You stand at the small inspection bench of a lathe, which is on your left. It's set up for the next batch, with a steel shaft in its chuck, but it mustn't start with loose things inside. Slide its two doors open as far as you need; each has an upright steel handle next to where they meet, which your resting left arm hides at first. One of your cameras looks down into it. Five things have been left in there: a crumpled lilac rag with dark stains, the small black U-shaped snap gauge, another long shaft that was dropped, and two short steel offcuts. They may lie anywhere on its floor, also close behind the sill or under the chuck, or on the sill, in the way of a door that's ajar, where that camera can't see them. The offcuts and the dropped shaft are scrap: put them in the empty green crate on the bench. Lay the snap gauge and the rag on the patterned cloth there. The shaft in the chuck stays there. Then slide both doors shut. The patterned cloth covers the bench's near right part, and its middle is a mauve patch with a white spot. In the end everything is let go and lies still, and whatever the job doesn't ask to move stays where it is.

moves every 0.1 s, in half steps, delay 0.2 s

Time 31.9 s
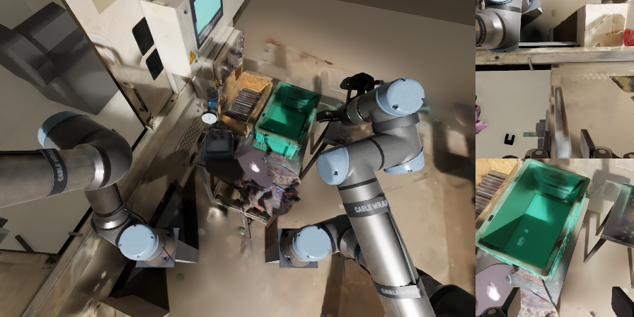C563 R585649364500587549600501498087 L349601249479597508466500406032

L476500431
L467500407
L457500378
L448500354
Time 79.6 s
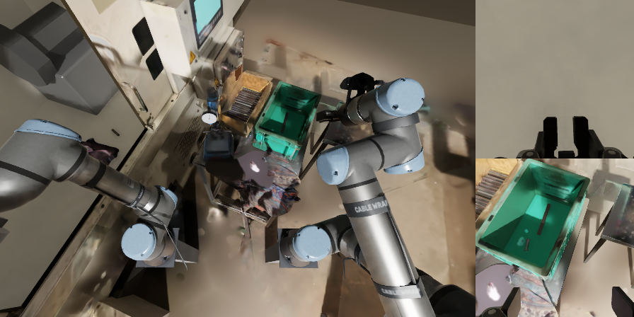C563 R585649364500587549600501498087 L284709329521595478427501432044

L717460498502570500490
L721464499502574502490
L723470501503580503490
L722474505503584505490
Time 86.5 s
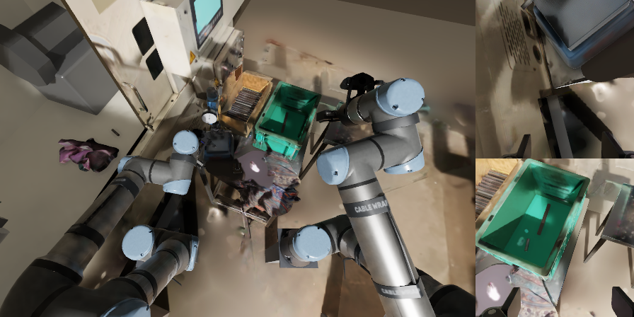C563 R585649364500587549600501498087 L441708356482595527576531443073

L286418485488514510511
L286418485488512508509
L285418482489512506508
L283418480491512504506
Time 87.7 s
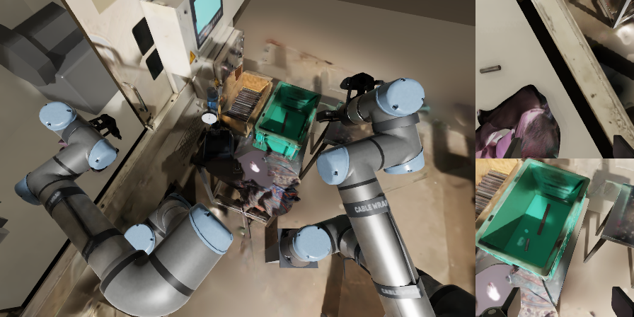C563 R585649364500587549600501498087 L367682351481596522561529426087

L418544511504510501500
L446552513502506500500
L471542510
L484528507
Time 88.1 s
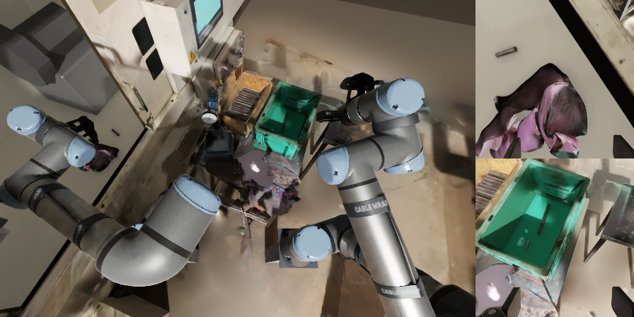C563 R585649364500587549600501498087 L353686351482595525556531423087

L493516505
L498508502
hold
hold
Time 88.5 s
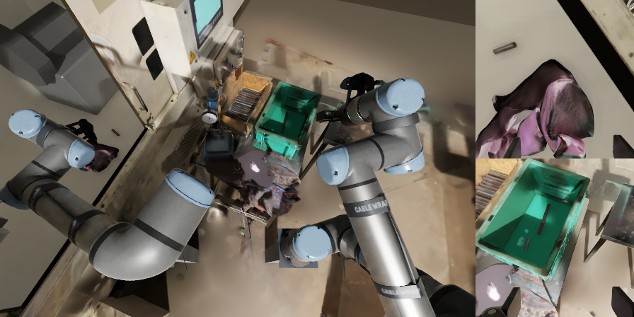C563 R585649364500587549600501498087 L351689352482595525556531423087

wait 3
L496510507500498498500
L493520513498496498500
L489546522499496496500
L486570528497496495500
L484582527
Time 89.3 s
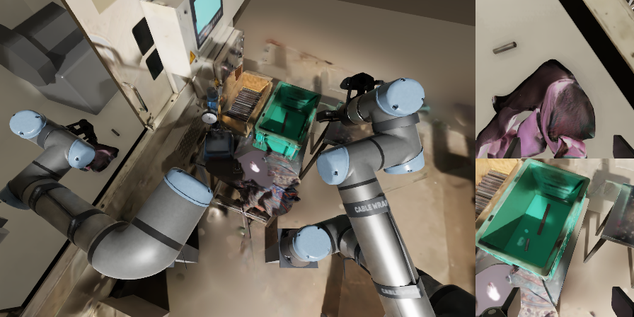C563 R585649364500587549600501498087 L351690353483595525557530424087

L484586525
L488572520
L491558514
L494544511
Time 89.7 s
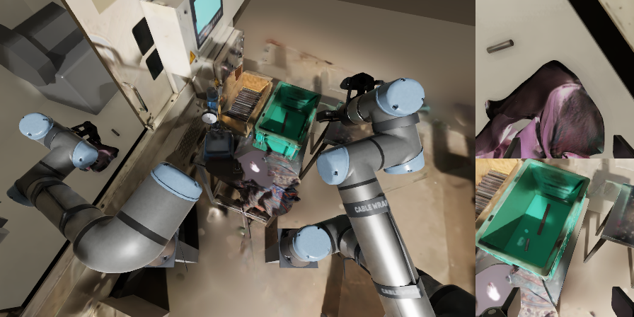C563 R585649364500587549600501498087 L349700356484596524558529424087

L496534509
L497522505500500500460
L499514504500500500460
L500508502500500500460
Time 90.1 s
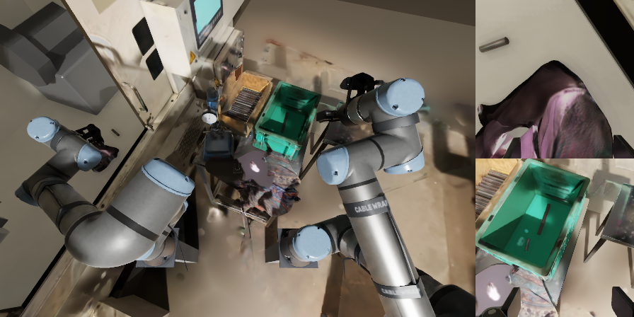C563 R585649364500587549600501498087 L348705357484596523558528424087

L500506502
L500504500500500500460
L502502500500500500460
L502502500500500500460
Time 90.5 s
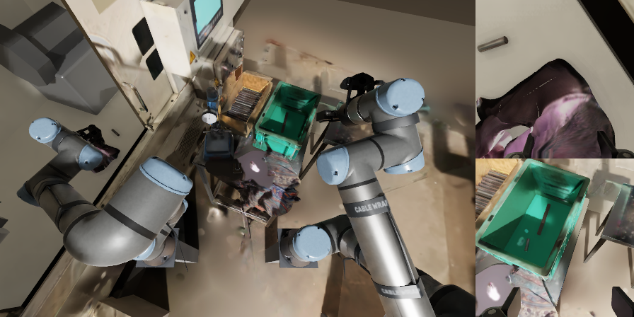C563 R585649364500587549600501498087 L348706358484596524558529424060

L502502500500500500460
L502502500500500500460
hold
L502488498
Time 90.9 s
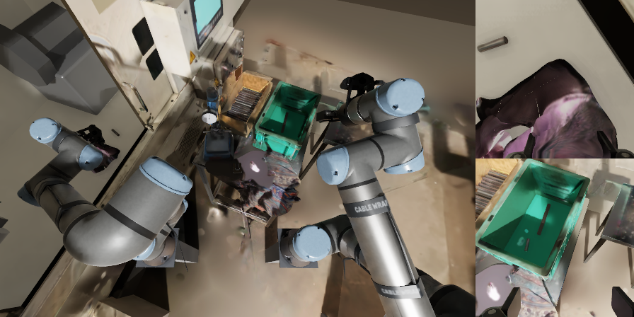C563 R585649364500587549600501498087 L348706358483596524558529424060

L503476497
L503448495
L501420494
L489386502
L479360510
L467338520
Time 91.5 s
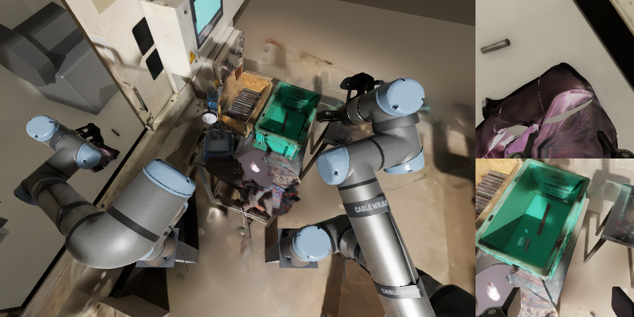C563 R585649364500587549600501498087 L349700357484596523558528424060

L459324528
L454322531
L454328533
L462350526
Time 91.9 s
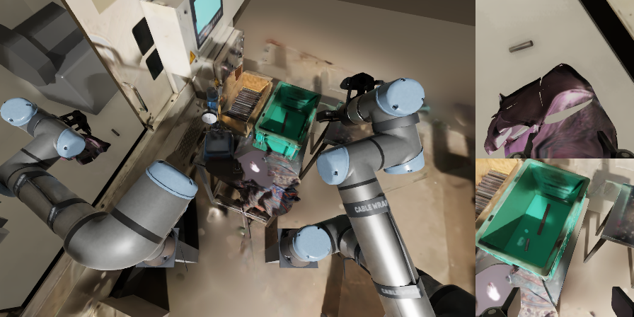C563 R585649364500587549600501498087 L345681360484596524558529424060

L471372522
L495390513500498500490
L517402506
L566422498496496499490
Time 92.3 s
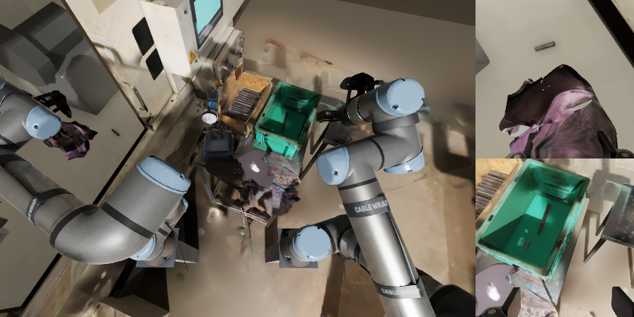C563 R585649364500587549600501498087 L340664363484596524558529424060

L606440490494494499490
L653460482493492496490
L687476475491492496490
L709490471491494494490
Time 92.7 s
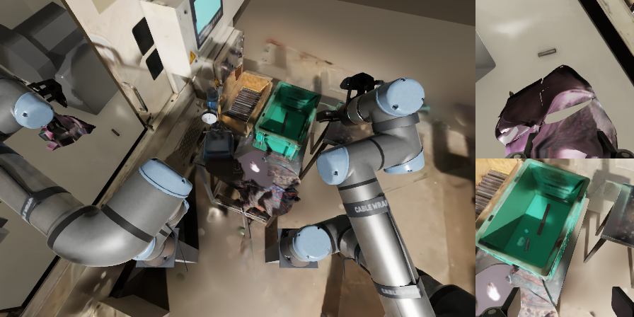C563 R585649364500587549600501498087 L352655363485596521560526425060

L722500468491496494490
L726506467493500494490
L728512467495502493490
L728518467495506493490
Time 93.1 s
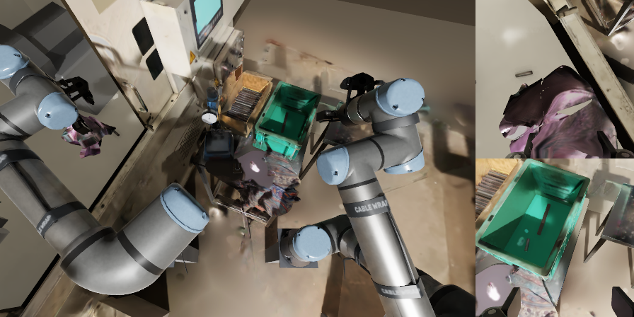C563 R585649364500587549600501498087 L378655360487598518562522425060

L728524465496510491490
L727528463496514491490
L727532463496518491490
L727536461496520489490
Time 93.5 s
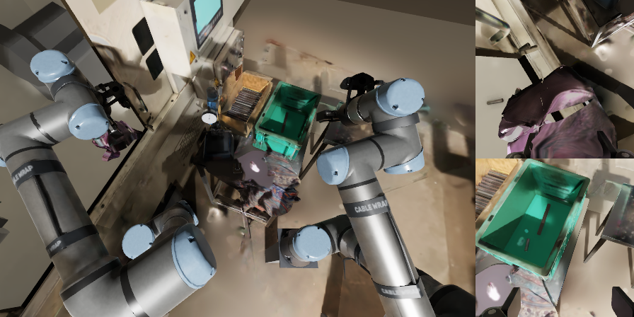C563 R585649364500587549600501498087 L402657357491598516561519423060

L727538461496522489490
L727540461496524489490
L727540461497526487490
L726540465499526487490
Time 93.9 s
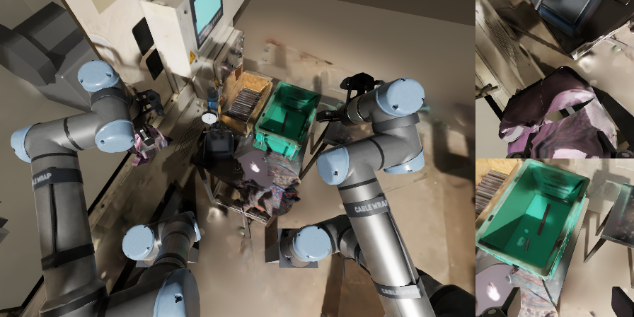C563 R585649364500587549600501498087 L430662353496599515555515418060

L728542467499526485490
L729542472501524486490
L730544478503522486490
L729544490505518485490
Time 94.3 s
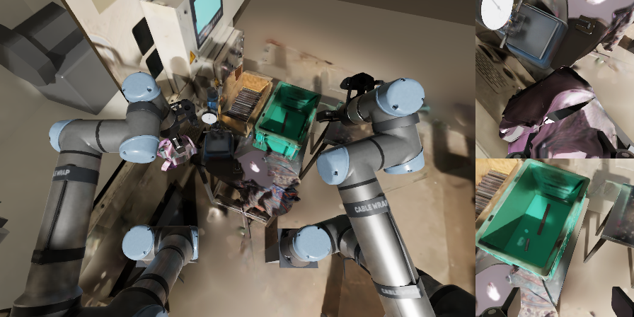C563 R585649364500587549600501498087 L457667349503599515546511412060

L729544502507514485490
L729544521512508484490
L728544535516504483490
L724540552520498482490
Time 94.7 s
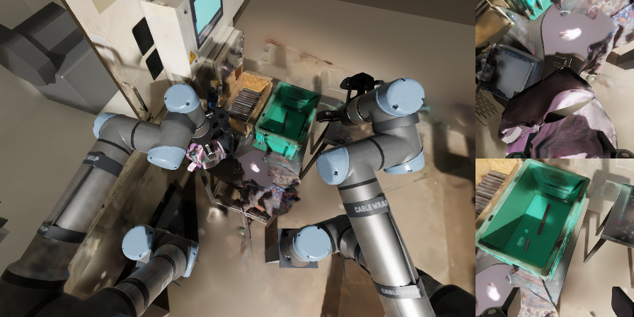C563 R585649364500587549600501498087 L484673349510598516541511409060

L721538564524494483490
L716542571527490481490
L711548574527486481490
L683566562522486482490
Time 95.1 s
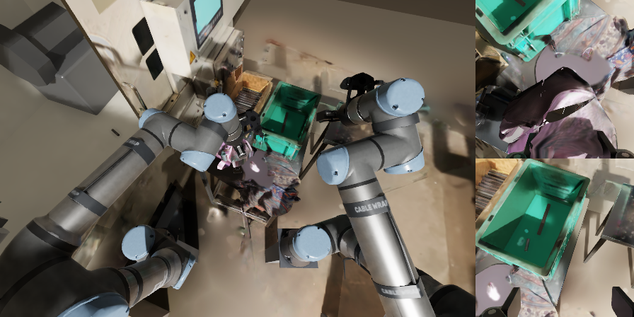C563 R585649364500587549600501498087 L511678355517596524542515411060

L656582546517488485490
L621600528514492493490
L594612512510494500490
L580620501507496506490
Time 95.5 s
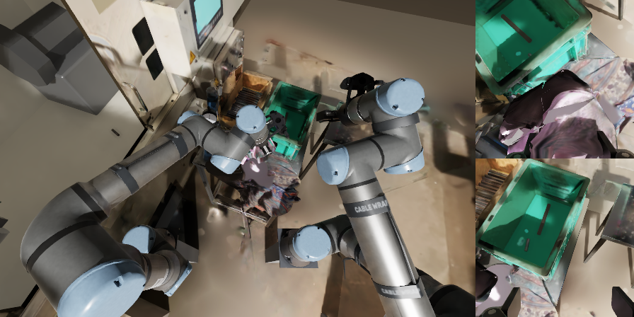C563 R585649364500587549600501498087 L532687362522592534548520415060

L573622493506496511490
L581616487505496513490
L588612482505496515490
L597604478504496517490
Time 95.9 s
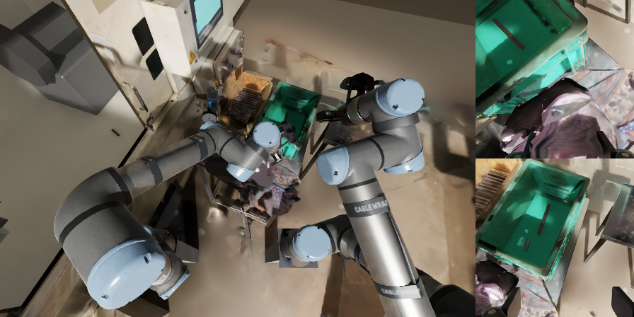C563 R585649364500587549600501498087 L542701362518591536549524416060

L602598475502496517490
L599598470500496518490
L595594465498496520490
L583592459495494522490
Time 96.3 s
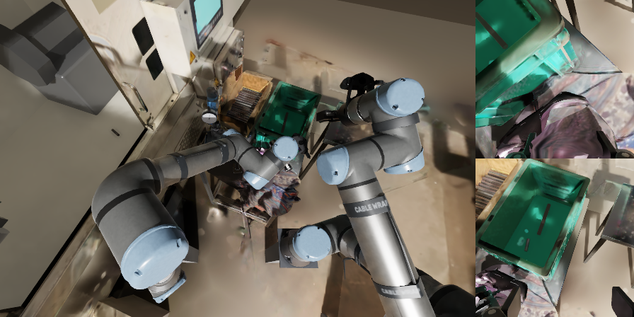C563 R585649364500587549600501498087 L553714359511592538549528417060

L573590454493492525490
L559580455491492523490
L546570459491492521490
L532556466493494515490
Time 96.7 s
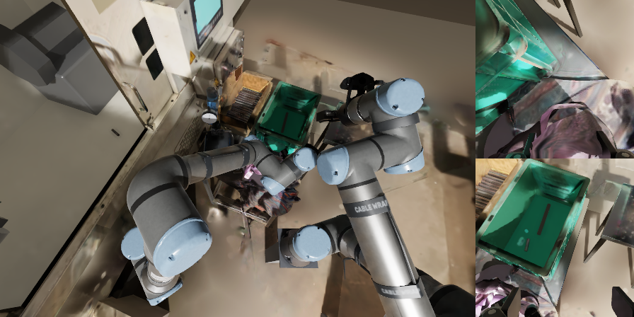C563 R585649364500587549600501498087 L563726354502594535548530418060

L522546472496496509490
L514532481497498503526
L507522485498500502526
L504516491498500502526
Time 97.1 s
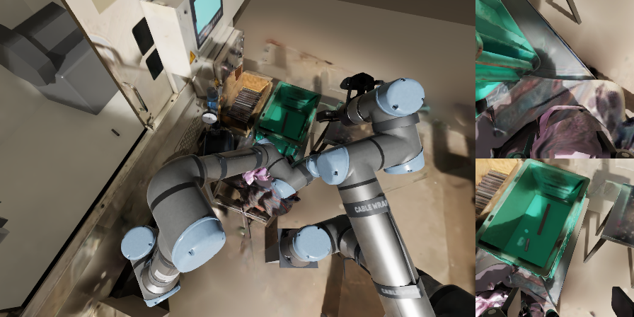C563 R585649364500587549600501498087 L567732351496594533548531418060

L502512492498502502526
L499510494498500502525
L500502500500500500510
hold
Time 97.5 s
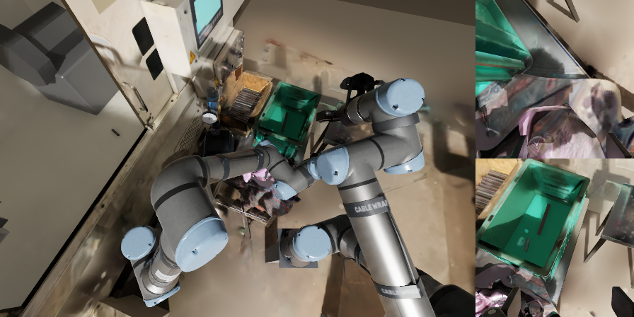C563 R585649364500587549600501498087 L567734350495594533548531418087

hold
hold
hold
hold
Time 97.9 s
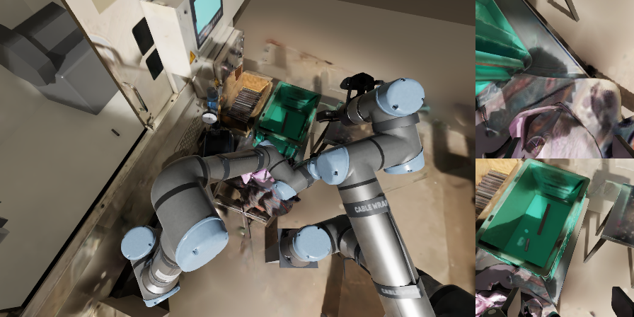C563 R585649364500587549600501498087 L567734350495594532548531418087

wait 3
L501488496
L502476492
L498444481
L495410474
L469390475498496500500
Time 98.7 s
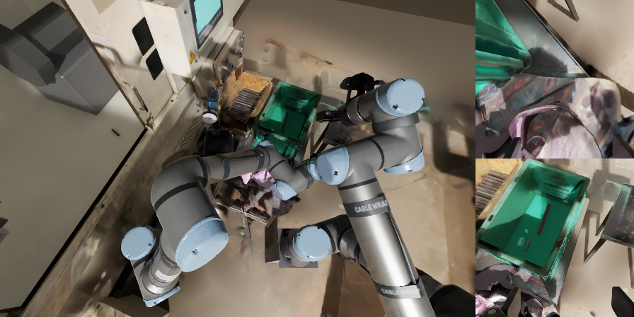C563 R585649364500587549600501498087 L567733349495595532548531418087

L442382477494492499500
L393390485491486496500
L352404495489480496500
L316422501487474493500
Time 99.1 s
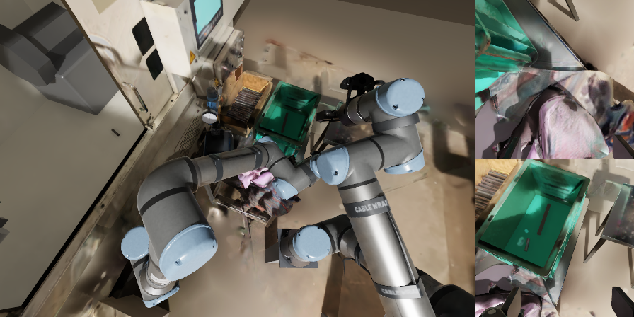C563 R585649364500587549600501498087 L563720346495595531550530418087

L294436507487470493500
L283446510488466491500
L276452513490462490500
L274456515492458490500
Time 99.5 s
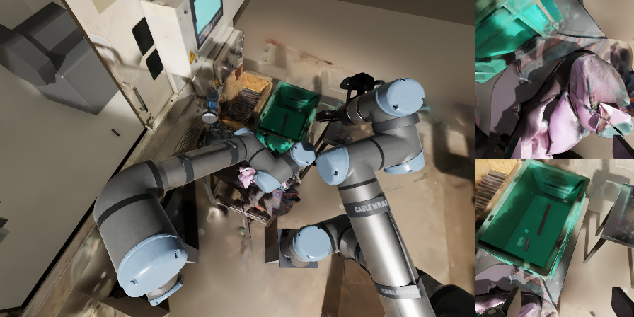C563 R585649364500587549600501498087 L540711347494597525559524423087

L273458518494456489500
L273460520496452489494
L272462522499448487494
L272466522499442487490
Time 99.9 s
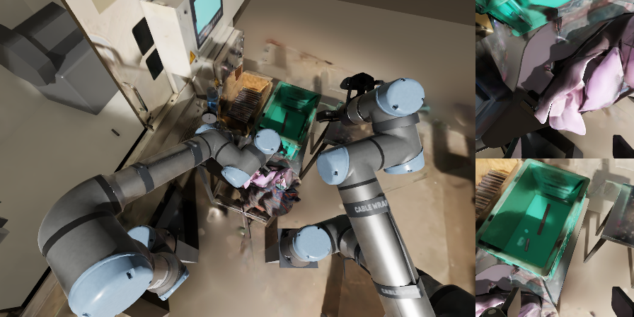C563 R585649364500587549600501498087 L513706349494598521573519434087

L272470524501436486490
L271474526501430486491
L271476528501426486493
L270480530501422486491
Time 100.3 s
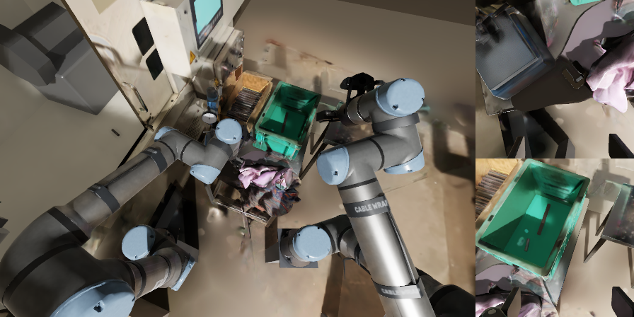C563 R585649364500587549600501498087 L486701352494598519587514453078

L272480531501418486493
L272482533501414486491
L272484533499412485492
L272484535499410485492
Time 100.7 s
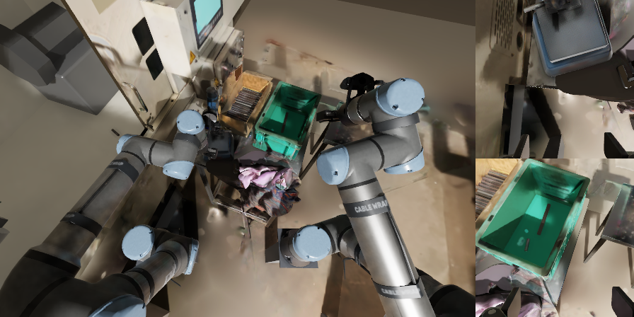C563 R585649364500587549600501498087 L458699357494598518598509484070

L273486537499410485492
L272486541499412485491
L272486543498414483492
L273484549497420485494
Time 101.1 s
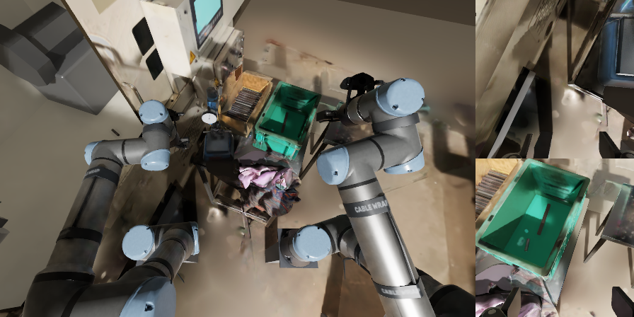C563 R585649364500587549600501498087 L431698361494599515598503522063

L272488551495424485500
L274490560493434486500
L277494566491442486500
L282496582488450487500
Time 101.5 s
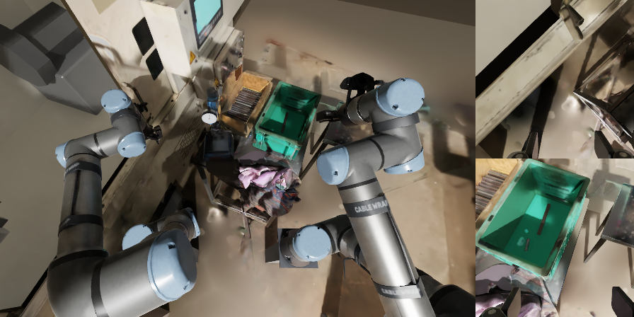C563 R585649364500587549600501498087 L404696368496599511585498552058

L288498593488458489500
L294500609488464491500
L302504621489470494500
L319516627491474496500
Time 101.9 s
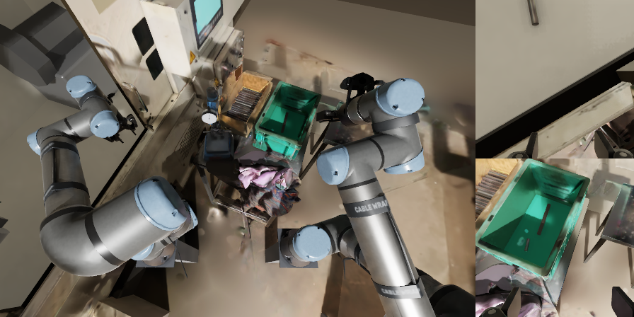C563 R585649364500587549600501498087 L378696378499600506573497568058

L336528626490478498500
L371554605492484500500
L400574583494488501500
L435578555496492501500
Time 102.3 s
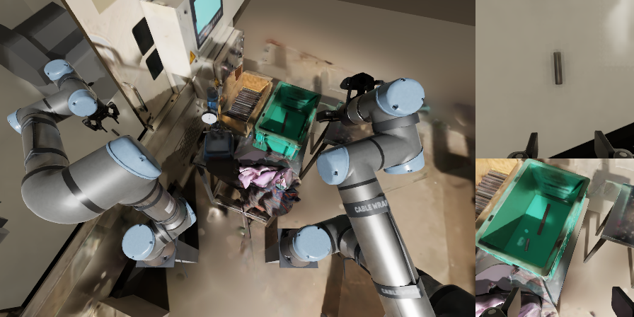C563 R585649364500587549600501498087 L357698393500600502565499576058

L460574532
L478552518
L488532508
L495520503
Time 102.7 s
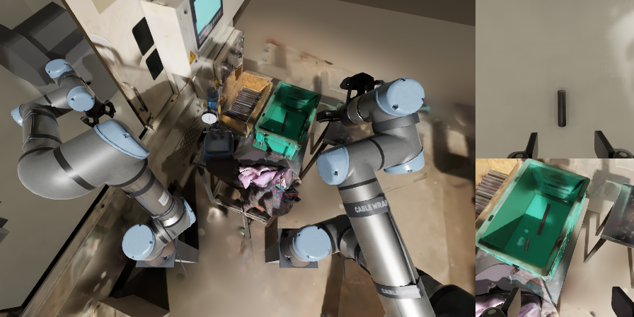C563 R585649364500587549600501498087 L350707399500600500563500578058

L498510502
L498504500
hold
hold
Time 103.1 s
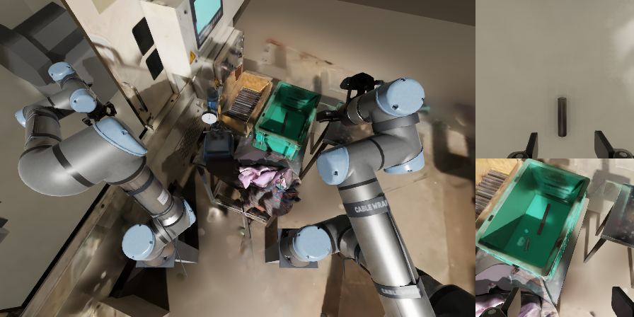C563 R585649364500587549600501498087 L349709400500600500563500578058

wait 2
L500512500
L498524502
L498550502500502500500
L498572502
L498572502
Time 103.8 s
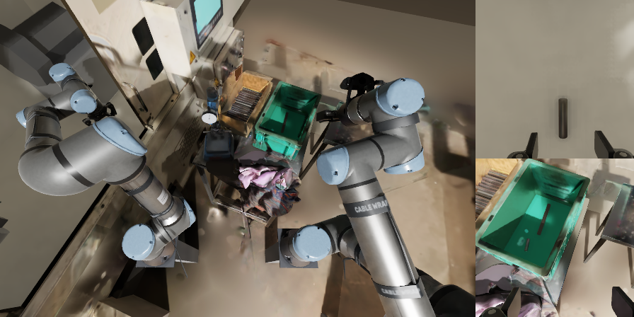C563 R585649364500587549600501498087 L349711400500600500563500578058

L500566502
L500552500500502500460
L500542500500502500460
L500528500500502500460
